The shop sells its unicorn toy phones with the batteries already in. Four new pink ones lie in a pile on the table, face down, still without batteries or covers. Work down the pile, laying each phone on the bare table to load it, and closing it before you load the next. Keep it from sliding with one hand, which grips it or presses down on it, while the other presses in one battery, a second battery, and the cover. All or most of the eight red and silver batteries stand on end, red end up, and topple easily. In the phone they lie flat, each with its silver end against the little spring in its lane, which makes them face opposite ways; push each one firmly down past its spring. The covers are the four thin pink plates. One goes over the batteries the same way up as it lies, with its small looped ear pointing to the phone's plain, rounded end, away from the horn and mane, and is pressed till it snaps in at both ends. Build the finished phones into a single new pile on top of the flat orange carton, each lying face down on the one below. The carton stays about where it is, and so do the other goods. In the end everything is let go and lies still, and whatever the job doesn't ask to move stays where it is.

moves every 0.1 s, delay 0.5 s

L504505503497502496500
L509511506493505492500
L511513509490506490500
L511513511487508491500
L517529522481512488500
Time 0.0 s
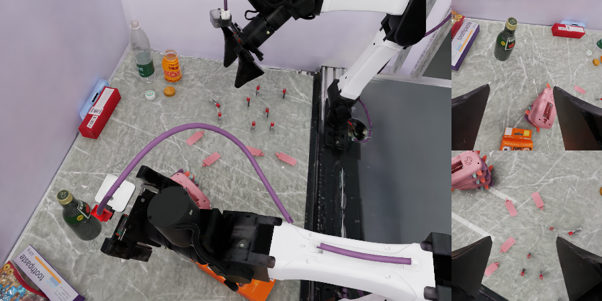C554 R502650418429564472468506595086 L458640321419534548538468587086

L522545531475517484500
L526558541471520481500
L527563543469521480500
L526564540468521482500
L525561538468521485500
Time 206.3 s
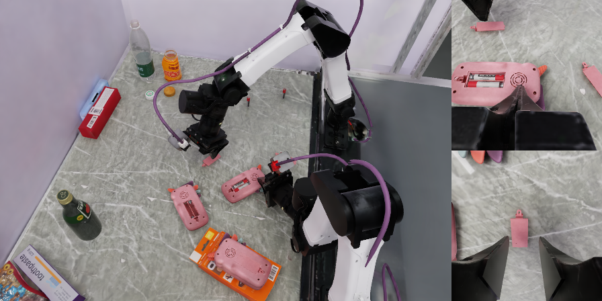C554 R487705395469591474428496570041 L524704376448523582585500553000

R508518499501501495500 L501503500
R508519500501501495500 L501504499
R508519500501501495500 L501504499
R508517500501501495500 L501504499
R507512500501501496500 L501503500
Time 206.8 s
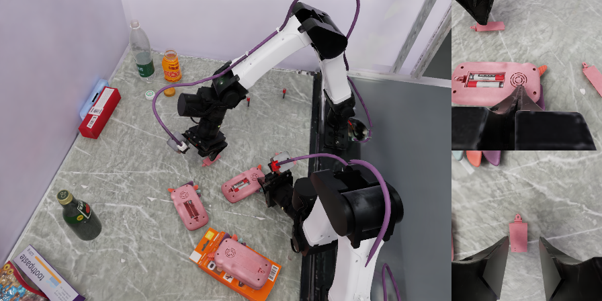C554 R486707394470592474428496570041 L524704376448523582585500553000

R504505500 L501503500
L501503500
L501504499
L501504499
R500498501 L501503500
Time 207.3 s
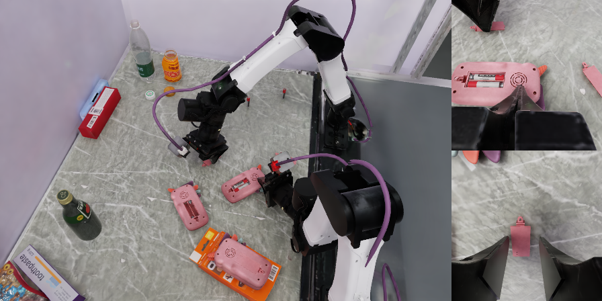C554 R488711394473593474428498570041 L524704376448523582585500553000

L501503500
L501503500
L501504499
L501504500
L501503500
L501503500
L501504499
R500499501500500500478 L501504499
R500499501500500500478 L501504499
R500499501500500500484 L501503500
L501503500
L501503500
L501504499
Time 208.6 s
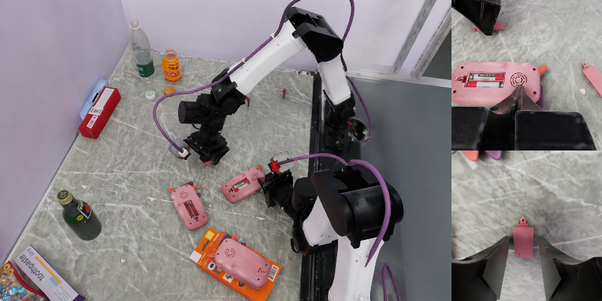C554 R488712394474593475429499570038 L524704376448523582585500553000

R503494501501500499506 L501504499
R507490502501501497500 L501504499
R510482499502505496500 L501503500
R511474496502510497500 L501503500
R518467480502516499500 L501503500
R524462465503521500500 L501504499
R531464450502520501500 L501504499
R536469444501519500500 L501504499
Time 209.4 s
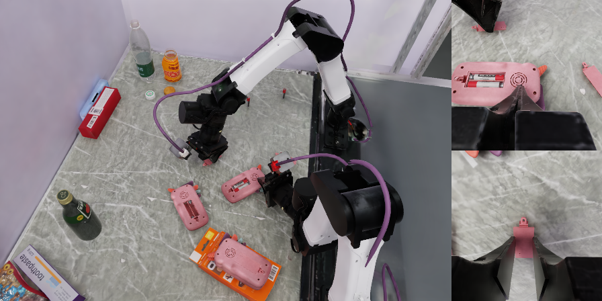C554 R490712395476594475429500570024 L524704376448523582585500553000

R527480454500514501500 L501503500
R515488465500511503500 L501503500
R504496479500507503500 L501503500
R498501487500506504500 L501503500
R496503492500504503500 L501503500
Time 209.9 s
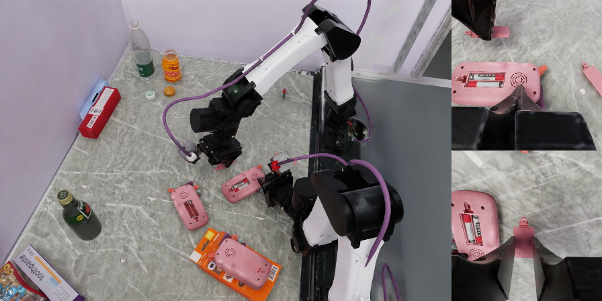C554 R501703383477595481439501579023 L524704376448523582585500553000

R496504495501502503500 L501504500
R497504496 L501504499
R497504498 L501504499
R496504498 L501504499
R495504499 L501503500
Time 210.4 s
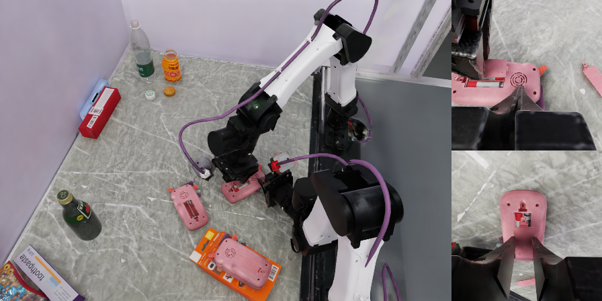C554 R510701371477596483445501583024 L524704376448523582585500553000

R495503499 L501503500
R495503499 L501503500
R496503499 L501504499
R497504499 L501504499
R498504499 L501504499
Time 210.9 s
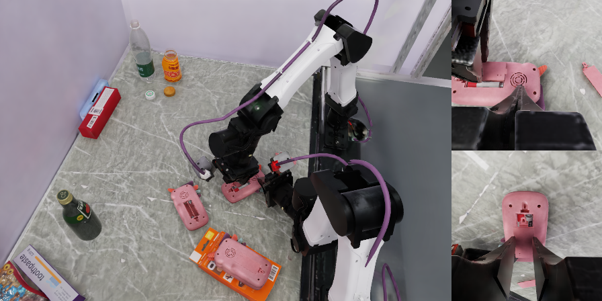C554 R510701370476596484446501584024 L524704376448523582585500553000

R499504500 L501503500
R500503500 L501503500
L501503500
L501504499
L501504499
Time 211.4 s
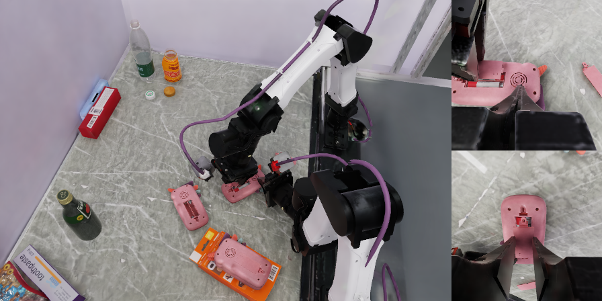C554 R508701370474595484446499584024 L524704376448523582585500553000

R500500499 L501504499
R499501498 L501503500
R499504498499500500500 L501503500
R499507498 L501503500
R500508499 L501503500
R501508500 L501504500
R502507501 L501504499
R502505500 L501504499
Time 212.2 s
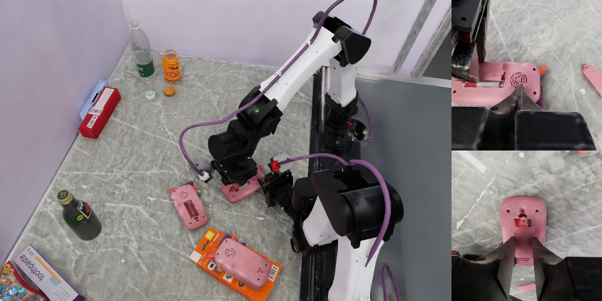C554 R508703370474595485447499585024 L524704376448523582585500553000

R502504500 L501504499
R502503500 L501503500
R502502500 L501503500
L501504500
L501504499
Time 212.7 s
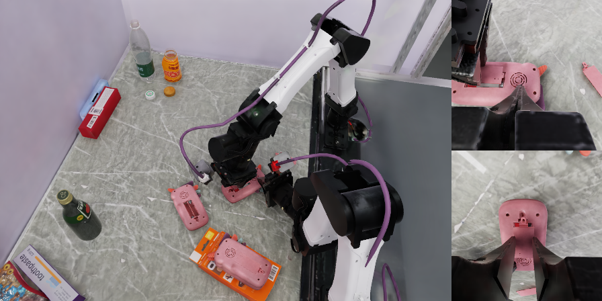C554 R508705370473595485447499585024 L524704376448523582585500553000

L501504499
L501504499
L501503500
L501503500
L501503500
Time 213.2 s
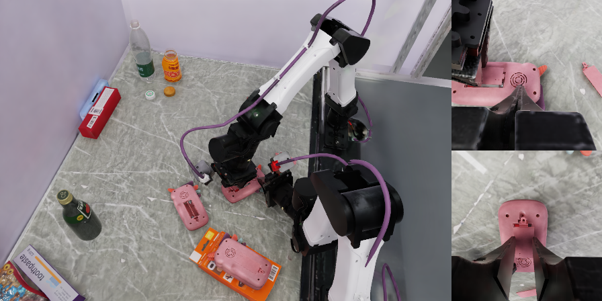C554 R508705370473595484447499585024 L524704376448523582585500553000

L501504499
L501504499
L501504499
L501503500
R500499500500500499514 L501503500
R500499500500500499510 L501503500
R500499500500500500507 L501504499
L501504499
L501503500
L501503500
R505498504503500496500 L501503500
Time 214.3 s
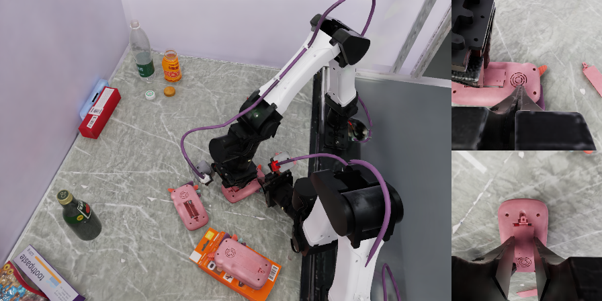C554 R509706370474595484447499585030 L524704376448523582585500553000

R510497507505500492500 L501504499
R509494508506500490500 L501504500
R506491506506500491500 L501503500
R501492503504500494500 L501503500
R498493500502500497500 L501504499
R497496500 L501504499
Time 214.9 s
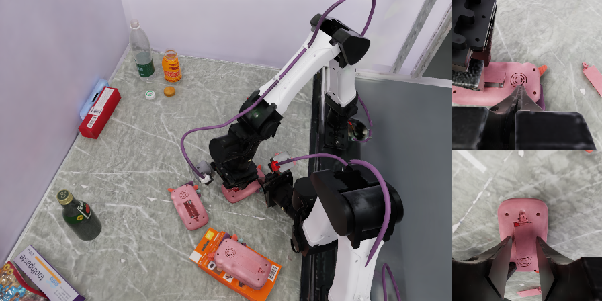C554 R509706371475596485447499585034 L524704376448523582585500553000

R498497500 L501504499
R498498500 L501504499
R498498500 L501503500
R498498500 L501503500
R498498500 L501503500
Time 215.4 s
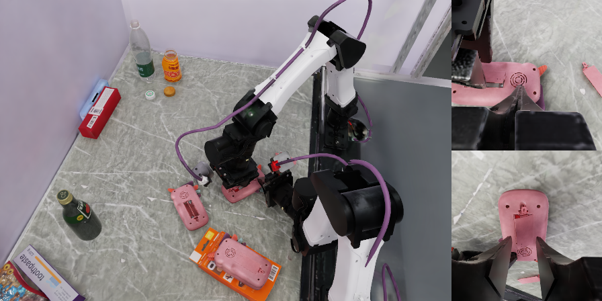C554 R510703371481598490447499585034 L524704376448523582585500553000

R498498500 L501504499
L501504499
L501504499
L501503500
L501503500
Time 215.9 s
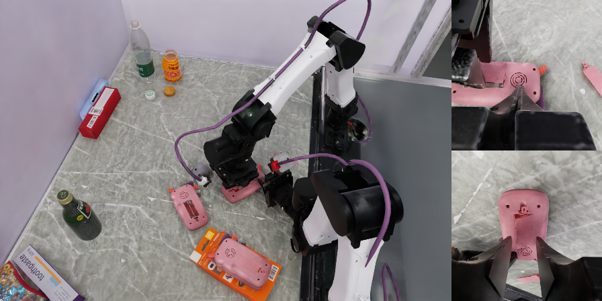C554 R510703371482598490447499585034 L524704376448523582585500553000

L501503500
L501504499
R499500500500500500478 L501503500
R500500500500500500478 L501503500
R500500500500500500484 L501503500
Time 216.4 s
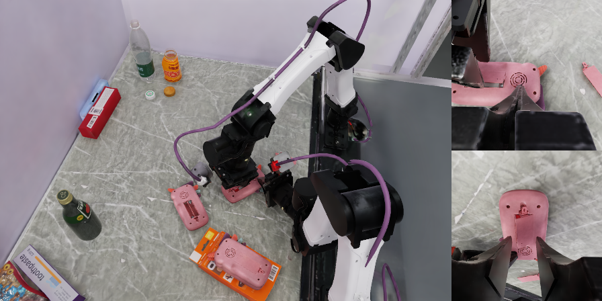C554 R510703371482598490447499585034 L524704376448523582585500553000

L501504499
L501504499
L501504499
L501503500
R499501499 L501503500
R497503498500500501500 L501503500
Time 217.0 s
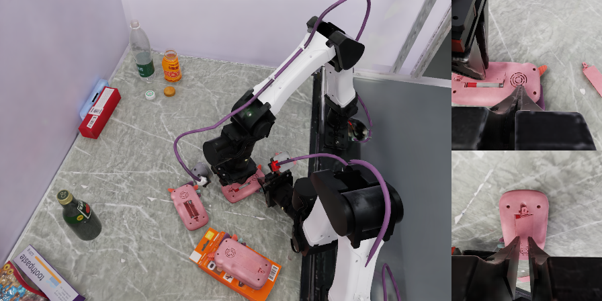C554 R510703371482598490447499585012 L524704376448523582585500553000

R497507498 L501504499
R496510498499499502500 L501504499
R497512497 L501504499
R498514498 L501503500
R502517501500500500500 L501503500
R504517503 L501503500
R505516503 L501504499
R506516504 L501504499
R506515505501500498500 L501504499
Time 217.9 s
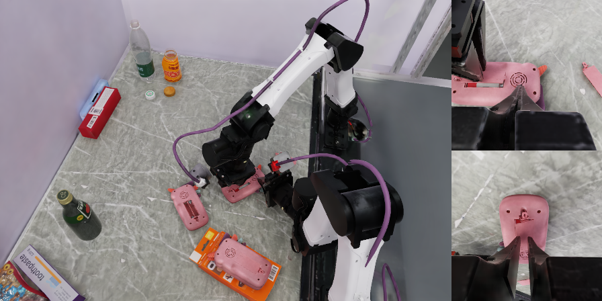C554 R509704370481598489447499584011 L524704376448523582585500553000

R506512504 L501503500
R506512504 L501503500
R505512504 L501503500
R506512505 L501504499
R506512505 L501503500
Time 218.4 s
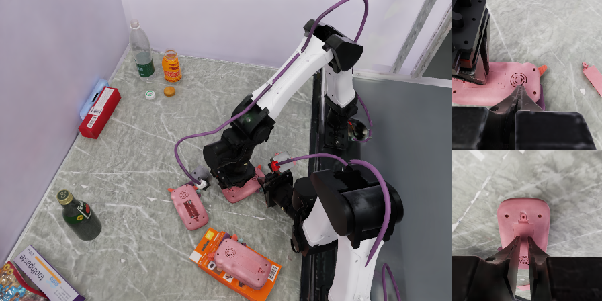C554 R509707370481598489447499584011 L524704376448523582585500553000

R505512504 L501503500
R505512504 L501503500
R505512505 L501504499
R506512504 L501504499
R506512504 L501504499
R505512504 L501504500
R505512505 L501503500
R505512504 L501503500
R505512504 L501504499
R508508507503500497500 L501504499
R511505509504500496500 L501504499
R512495509504499495500 L501503500
R512484509504499495500 L501503500
R506477507501498499500 L501503500
R497470504498497503500 L501503499
R489466513492497513500 L501503500
R484462525487497521500 L501503500
R491463547484496525500 L502504498496500499500
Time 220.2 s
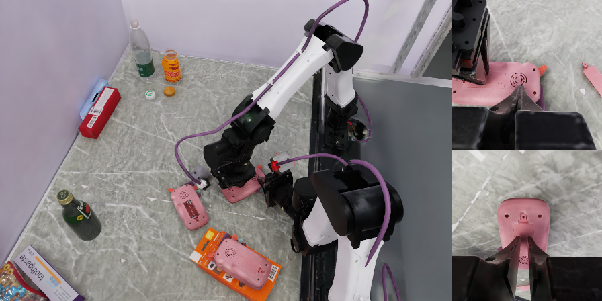C554 R510707370482598489446499584011 L524704376448523582585500553000

R495466559484495527500 L503507495493500499500
R499473564484494527500 L499502490491498497500
R501477563484493526500 L494496486491495497500
R502481560485491525500 L491496483490486494500
R503483559486489525500 L489497483491477493500
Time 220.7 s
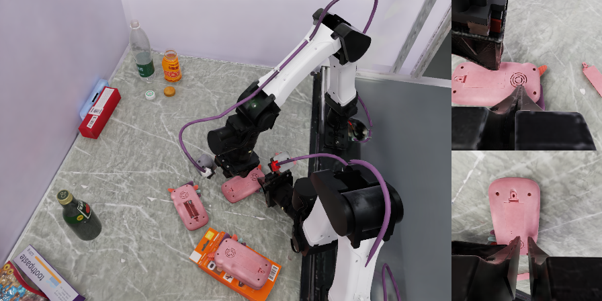C554 R512701378478597486445500584011 L524704376448523582585500553000

R503486558488488525500 L487496485492472492500
R505489558489487526500 L485491489494468494500
R504490559491490526500 L484486491496468494500
R503491560492492525500 L484484491498469495500
R501494551494494522500 L483482492499470496500
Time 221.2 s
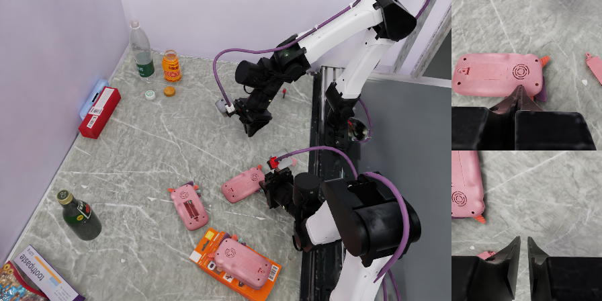C554 R516694408454584472448501585011 L525705372448535578583502555000

R500499543495495519500 L484479494501471497500
R500504528496496514500 L484473501504471498500
R498504520497497512500 L484467510508472500500
R498502512498498509500 L483465515510472501500
R499501507498499507500 L483466515510473502500
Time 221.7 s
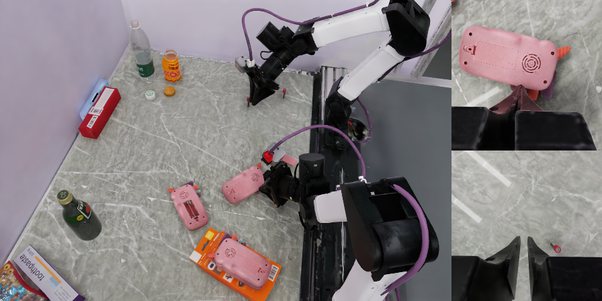C554 R520693438434567466453499588011 L524707369434554553565505576000

R498499501498498505500 L484467516510472502500
R498497498498498505500 L484468516511472502500
R498497496498498504500 L484469517513470500500
R498496496499498504500 L483470517515468499500
R498496497499498504500 L482472516515465498500
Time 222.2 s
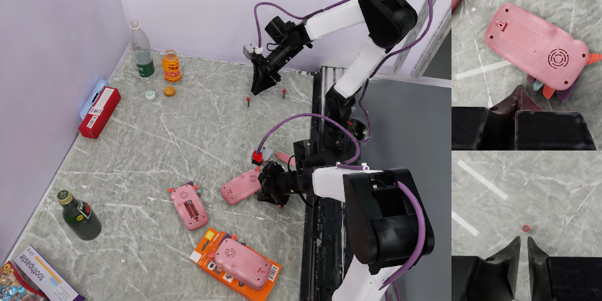C554 R521697451428559464455500590011 L523708363429566526545513589000

R498496497499498504500 L482475515515464496500
R499497497499498503500 L483478516515462494500
R499498497 L484479516515461493500
R500499498 L482480522516462493500
L481482525516464494500
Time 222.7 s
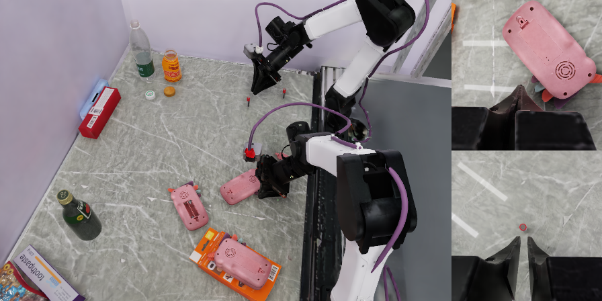C554 R522698452427558464456500590011 L523705362431572500518517597000

L479484527518470497500
L479486529519475499500
L478487528518483503500
L477486531518489506500
L478487530516494508500
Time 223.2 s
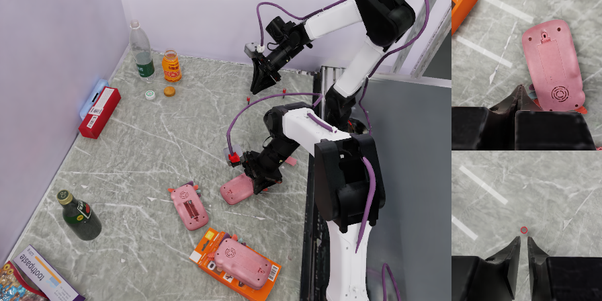C554 R521697451426555462454499589011 L520701364450581471472516595000

L479487529515497509500
L479488528515498509500
L479488528515499510500
L479488528515499510500
L478488528515499510500
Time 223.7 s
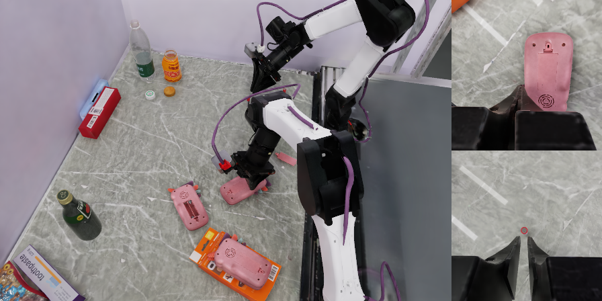C554 R521696451426555462454499589011 L517701365465586463450516585000

L479488528515499510500
L481489526513499509500
L485490522511500508500
L489492517509501506500
L493494512506501504500
L496495507504501503500
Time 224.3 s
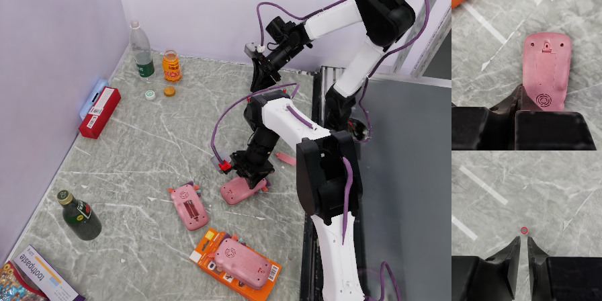C554 R521696451426555462454499589011 L517700366465587464448514585000

L499497502
hold
L502500498
L503502497
L503504496
